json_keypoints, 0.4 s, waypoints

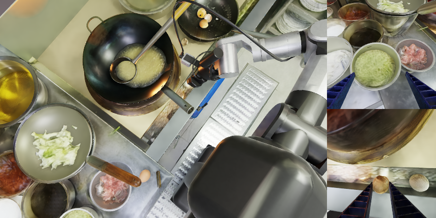R 308 -337 38, 34 15 -93, 5 -99 -14, 34. L 246 418 174, 75 -31 -59, -38 -93 0, 103. Camera 212 4 981, 12 -17 -98, -80 -59 0
{"right": {"points": [267.2, -354.8, 149.3, 306.5, -309.9, 41.7, 309.1, -363.5, 34.0]}, "left": {"points": [155.9, 455.1, 244.1, 222.6, 361.2, 173.7, 269.4, 475.4, 173.9]}}

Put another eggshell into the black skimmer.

{"right": {"points": [283.3, -472.1, 203.8, 330.8, -456.1, 91.7, 328.6, -507.3, 95.3]}}
